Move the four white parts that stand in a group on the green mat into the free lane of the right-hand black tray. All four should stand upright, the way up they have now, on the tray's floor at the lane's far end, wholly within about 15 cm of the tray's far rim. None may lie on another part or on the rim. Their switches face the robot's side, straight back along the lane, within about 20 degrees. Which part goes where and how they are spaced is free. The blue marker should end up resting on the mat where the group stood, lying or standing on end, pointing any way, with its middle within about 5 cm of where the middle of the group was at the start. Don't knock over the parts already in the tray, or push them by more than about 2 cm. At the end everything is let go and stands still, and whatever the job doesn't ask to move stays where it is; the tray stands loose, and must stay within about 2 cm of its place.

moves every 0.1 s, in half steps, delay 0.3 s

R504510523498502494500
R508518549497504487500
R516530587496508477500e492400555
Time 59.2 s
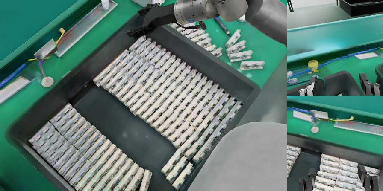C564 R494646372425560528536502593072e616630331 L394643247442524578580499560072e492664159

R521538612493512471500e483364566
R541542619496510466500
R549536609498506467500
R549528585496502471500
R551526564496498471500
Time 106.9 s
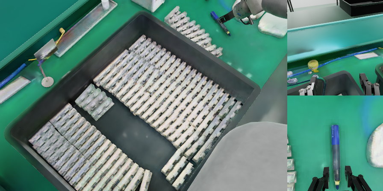C564 R582717439492587549588483545028e608612345 L394643247442524578580499560072e492664159

hold
hold
R503510503
R504520507499500501500
R502530511
R502534517500498503500
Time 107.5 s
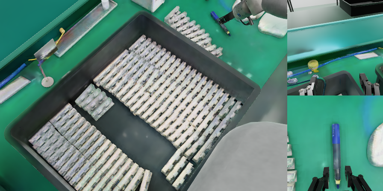C564 R582718439492587548588483545027e606613345 L394643247442524578580499560072e492664159

R497534521
R497532521
R495522515
R496514511
R498508510501502499491
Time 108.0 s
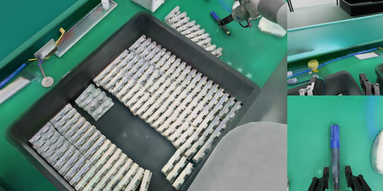C564 R583725442490588547587485546027e601620346 L394643247442524578580499560072e492664159

R495504507501500499491
R496502504500500500476
R498502504500500500480
R497500503500500500484
R497500503501500501484
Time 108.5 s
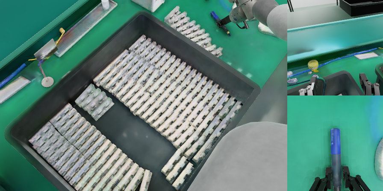C564 R582729444491587548588484546016e595625346 L394643247442524578580499560072e492664159

R499500501501500501484
hold
hold
hold
R500486497
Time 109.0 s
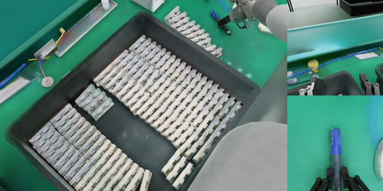C564 R582729445490587548588485546016e596624346 L394643247442524578580499560072e492664159

R502472493
R508448485
R511434477500498500490
R518440460500492500490
R523454445500488500490
R533474423499482499490
R541488408497478497490
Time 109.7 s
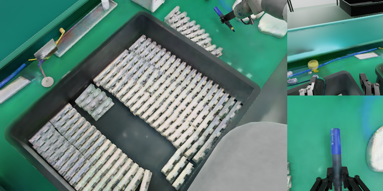C564 R584717440489587548587485547016e607612344 L394643247442524578580499560072e492664159

R546502398497478497490
R544508399499480499490
R541524413497484497490
R534536430497488497490
R521548452499494499490
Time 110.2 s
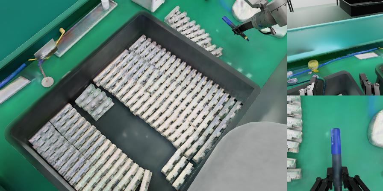C564 R591713421481586546578485561016e617595340 L394643247442524578580499560072e492664159

R518558466
R508552479
R508542491
R503524500
R503516500
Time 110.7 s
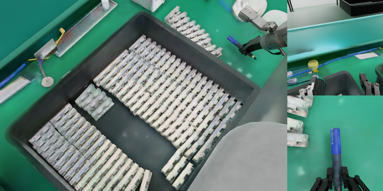C564 R596723407478587544573485566016e618594339 L394643247442524578580499560072e492664159

R503506503
R504502502
hold
hold
hold
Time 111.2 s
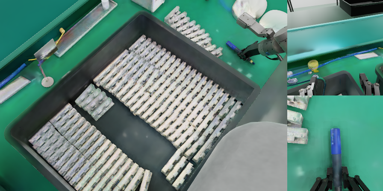C564 R597728406479587544573485566016e617599340 L394643247442524578580499560072e492664159

R501500501500500500514
R501500501500500500514
R500490500500500500512
R499480499
R501450499
R500424500
R500402500
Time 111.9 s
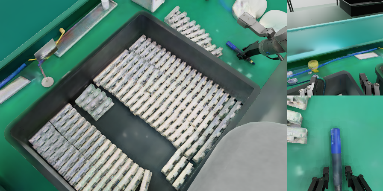C564 R597727406479587544573484566029e617597340 L394643247442524578580499560072e492664159

R499392496
R499402496
R497414497
R495444497
R496462501
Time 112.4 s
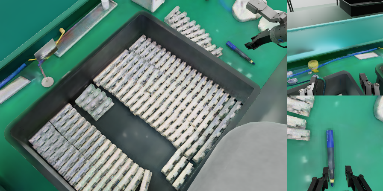C564 R599704405480587544573484566029e620579334 L394643247442524578580499560072e492664159

R496484498
R497492503
R496498501
R496498501
R496498501
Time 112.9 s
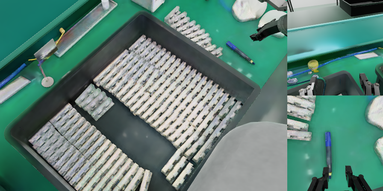C564 R599696404479587544573484566029e620571330 L394643247442524578580499560072e492664159

R496498501
hold
hold
hold
hold
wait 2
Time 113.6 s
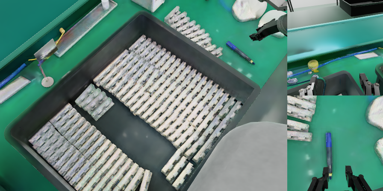C564 R598696404479587544573484566029e621571330 L394643247442524578580499560072e492664159

hold
hold
hold
hold
hold
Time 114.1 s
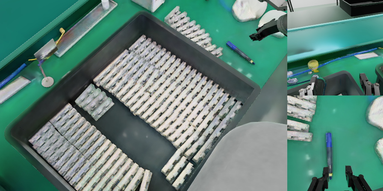C564 R598696404479587544573484566029e621571330 L394643247442524578580499560072e492664159

hold
hold
hold
hold
hold
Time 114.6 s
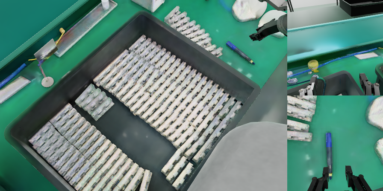C564 R598696404479587544573484566029e621571330 L394643247442524578580499560072e492664159

done
